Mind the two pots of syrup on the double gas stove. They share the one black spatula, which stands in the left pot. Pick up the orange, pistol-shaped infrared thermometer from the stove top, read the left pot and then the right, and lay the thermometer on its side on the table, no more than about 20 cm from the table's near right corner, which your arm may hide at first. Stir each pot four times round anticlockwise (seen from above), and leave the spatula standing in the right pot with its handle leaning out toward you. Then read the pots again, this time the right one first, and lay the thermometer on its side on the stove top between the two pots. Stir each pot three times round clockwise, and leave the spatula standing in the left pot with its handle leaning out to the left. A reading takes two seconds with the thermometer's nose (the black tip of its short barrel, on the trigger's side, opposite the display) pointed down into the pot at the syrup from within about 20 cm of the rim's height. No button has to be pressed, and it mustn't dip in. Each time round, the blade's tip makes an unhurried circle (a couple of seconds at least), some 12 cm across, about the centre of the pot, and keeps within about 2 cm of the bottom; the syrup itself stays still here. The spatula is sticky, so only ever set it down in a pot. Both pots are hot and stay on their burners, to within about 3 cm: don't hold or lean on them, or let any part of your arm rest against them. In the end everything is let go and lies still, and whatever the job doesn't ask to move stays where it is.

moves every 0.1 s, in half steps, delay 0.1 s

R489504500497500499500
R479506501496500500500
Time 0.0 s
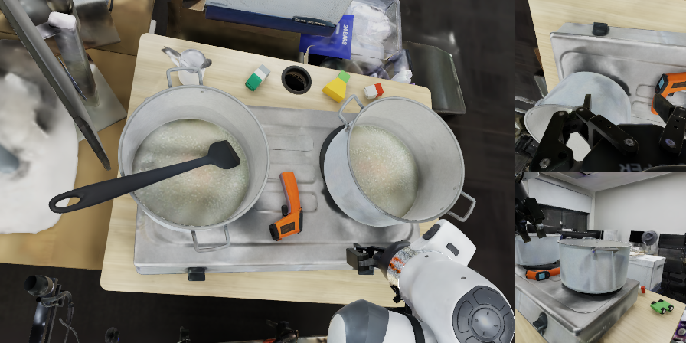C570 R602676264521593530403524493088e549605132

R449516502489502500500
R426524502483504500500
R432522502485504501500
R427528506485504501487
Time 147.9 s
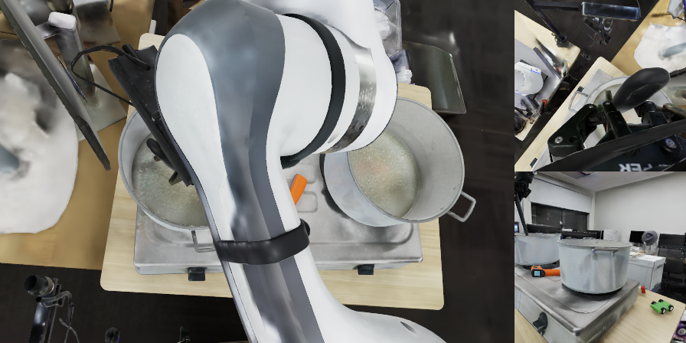C570 R498633283469590471444507582034e549594192

R423498501500518517490
R428502529506518517490
R432504547512518515490
R449508562515518511490
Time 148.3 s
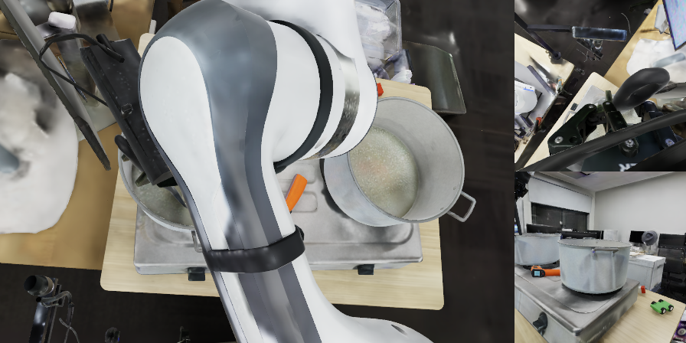C570 R488631283459587472448503585034e548594191

R462512574518518508490
R482516582519518504490
R498520584519518499490
R519522578518518491490
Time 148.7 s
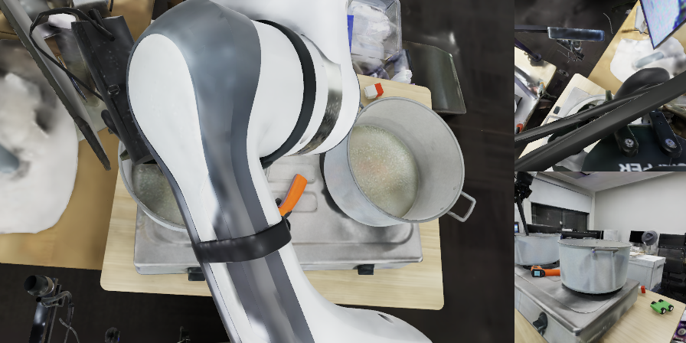C570 R483631293454587482454494589034e548594192

R540524572516518485490
R557522555512518481490
R565520542509518479490
R563518521504518477490
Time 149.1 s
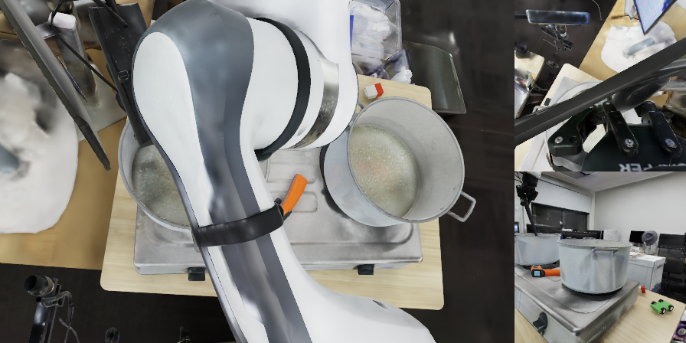C570 R489634301458590490460491591034e548594194

R557516504500518477490
R530522484501518474490
R507526467501516470490
R474540459506514464490
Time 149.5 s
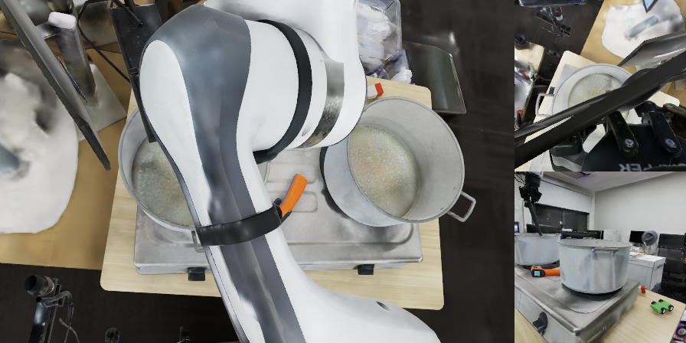C570 R496637302467594493466495594034e548594193

R449550455511512462490
R447548467513510465490
R444556476515510466490
R448560486517510466490
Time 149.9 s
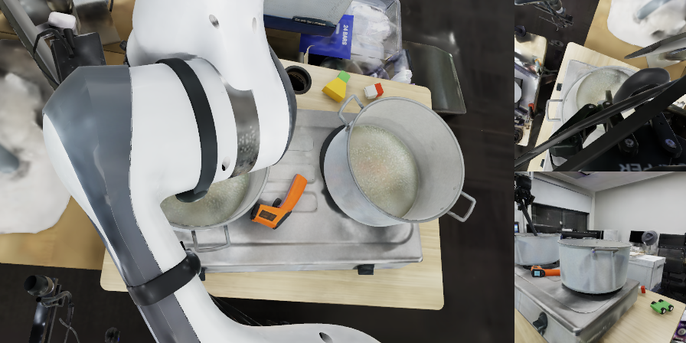C570 R488642296484599495470500595034e546594191

R452560492518510468490
R449568496518508468490
R449574502519506465490
R457568505517506470490
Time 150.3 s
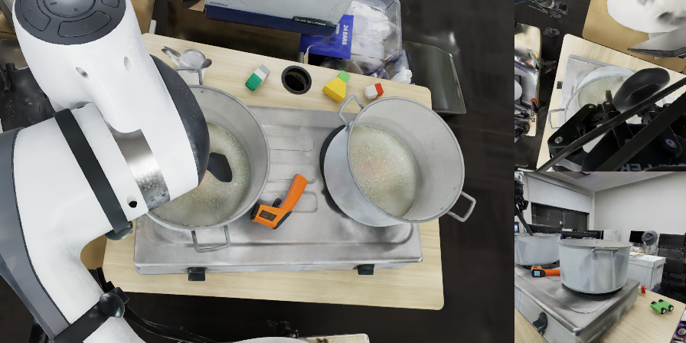C570 R481651292501600501474500597034e543594190

R465568509515504473490
R475562512515502477490
R482556513514502480490
R486544514513500484490
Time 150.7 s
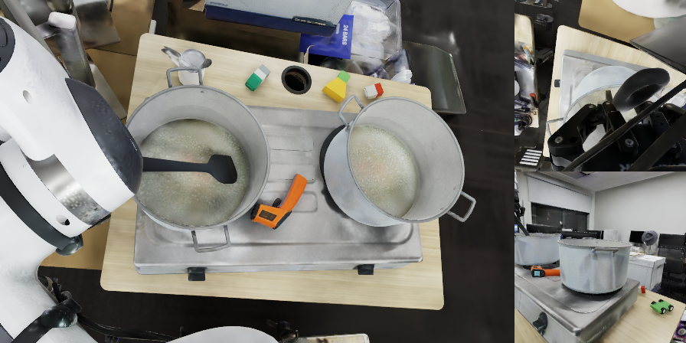C570 R476660291515599504476499597034e539595194

R490536512512500487490
R492530512511498489490
R493528511511498489490
R493526509509498490490
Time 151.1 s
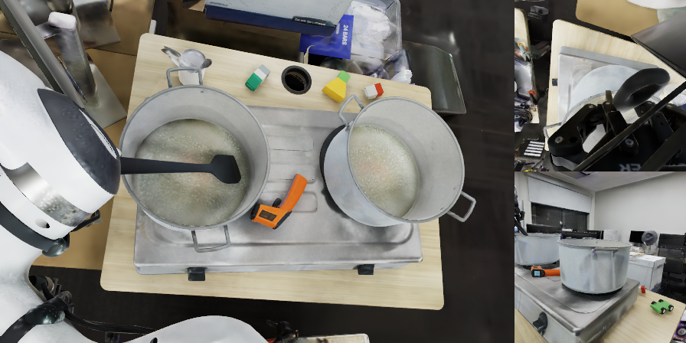C570 R475665292521597506477499597034e537596196

R493526509510498492490
R493520509511496494490
R495520508511496494490
R495520508510496492490
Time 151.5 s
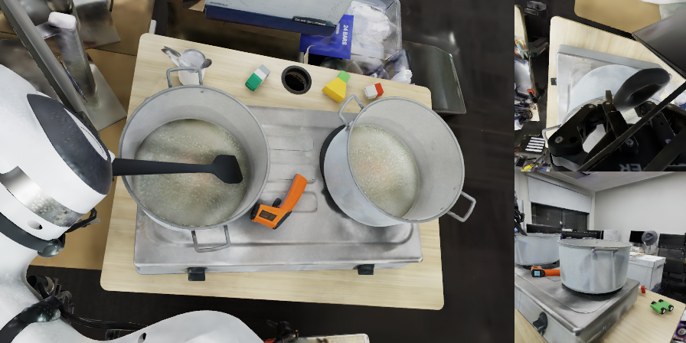C570 R475668292525597507477499597034e536596197

R495518508509496495490
R495514508509496495523
R495512510507498497523
R497510510507498497523
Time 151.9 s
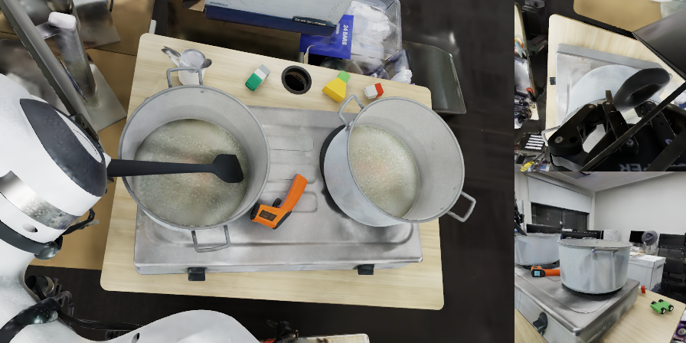C570 R474669292526596508477499597037e536597197

R497510508507498497516
R495510508507496497507
R494510507506496498500
R495508504
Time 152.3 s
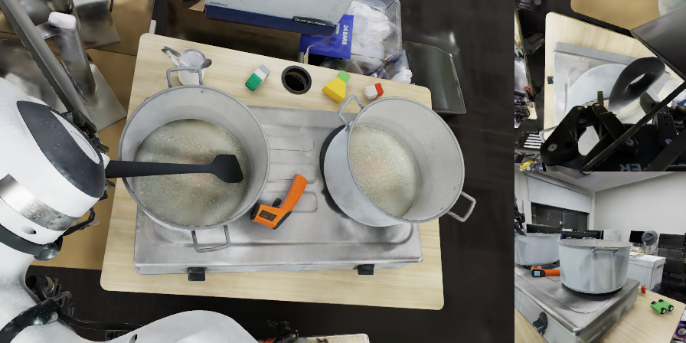C570 R474670293527596510476497597057e536597197

R499504503
hold
hold
hold
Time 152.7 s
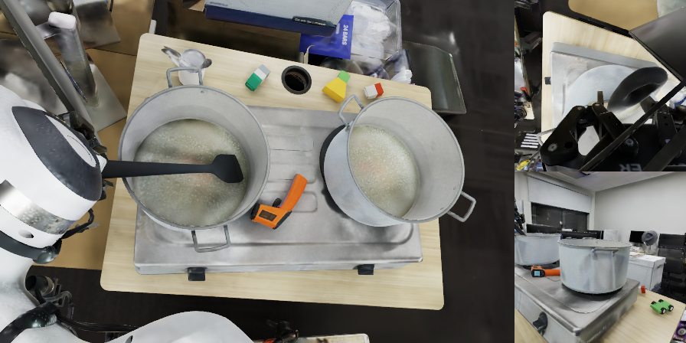C570 R474671293528595511475496597057e536597197

hold
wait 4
R499488498
R499478498
R500448500500500500504
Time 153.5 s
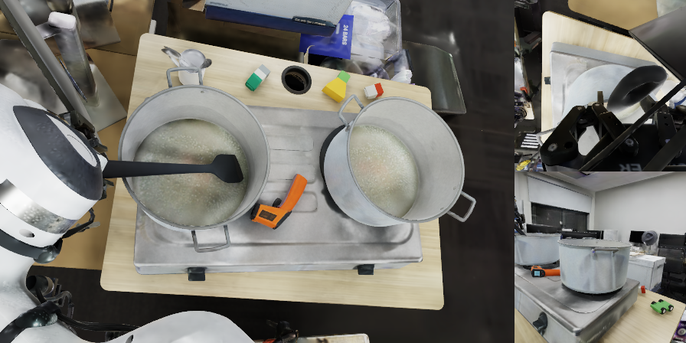C570 R474671293528595511475496597057e536597197

R501422497
R505388496497500499516
R506364493497500499512
R506364493496498500521
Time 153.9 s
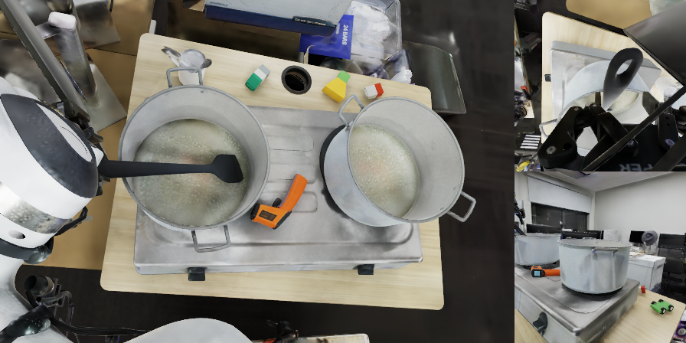C570 R473660294527595513476493597067e536596196

R503372492495498498512
R502406495495498498515
R499434496492498497506
R498468501492498497500
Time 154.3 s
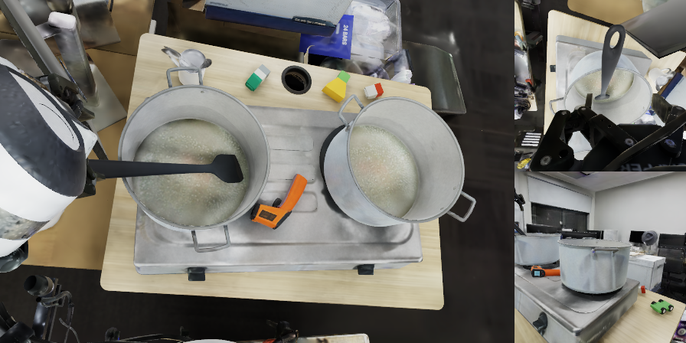C570 R474642293526596514476492597086e536596196

R497488503492498497500
R499500503492498497500
R500502500492498495500
R502498499494498496500
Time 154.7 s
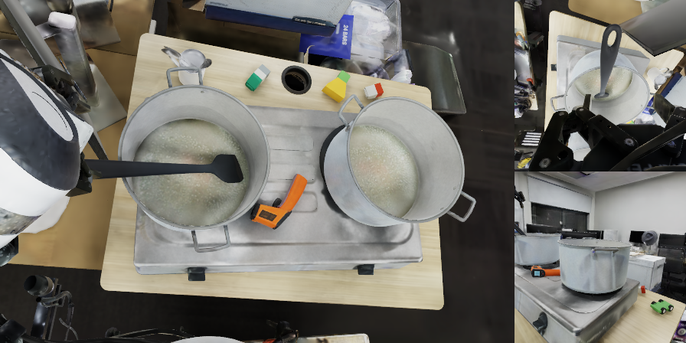C570 R474640293525596514476492597088e535597198

R501496497494498496500
R501496497
hold
hold
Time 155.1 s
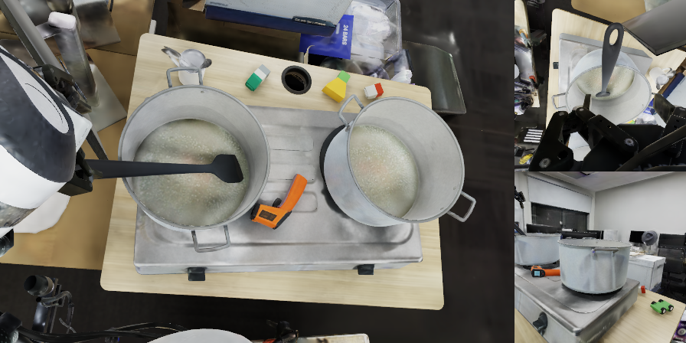C570 R474639293527596512476495597088e534598199

hold
hold
hold
hold
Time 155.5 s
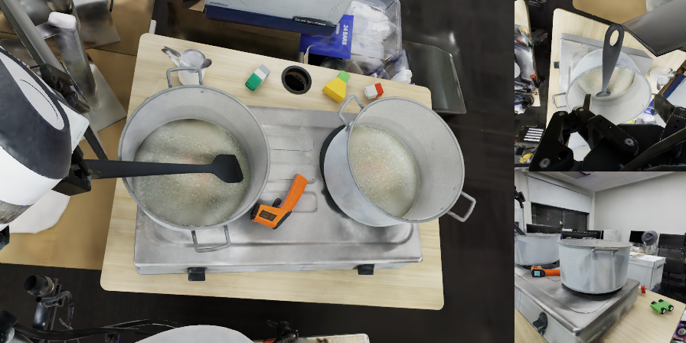C570 R474639293527596511475496597088e533598200

hold
hold
hold
hold
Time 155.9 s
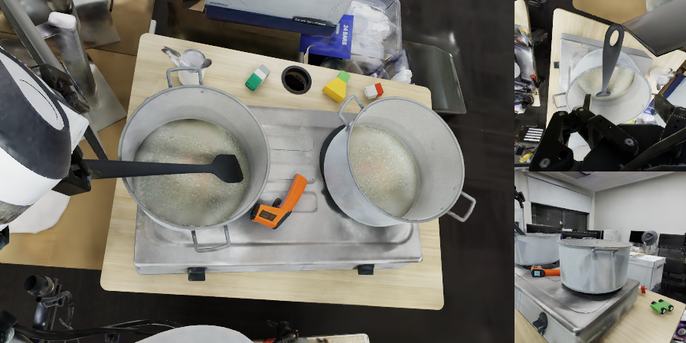C570 R474639293527596511475496597088e533598200

hold
hold
hold
hold
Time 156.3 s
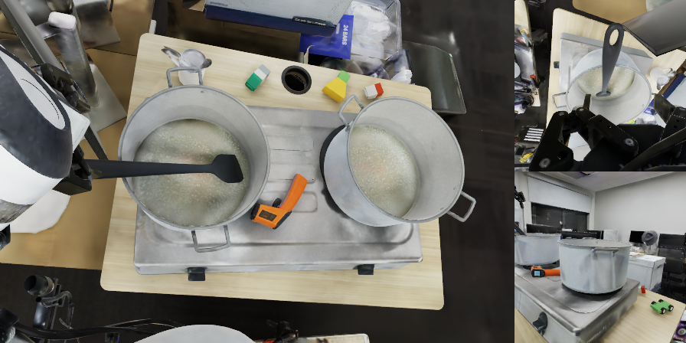C570 R474639293527596511475496597088e533598200

hold
hold
hold
hold
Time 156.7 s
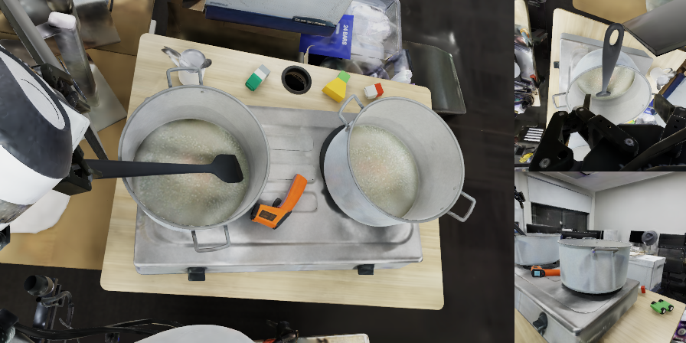C570 R474639293527596511475496597088e533598200

done
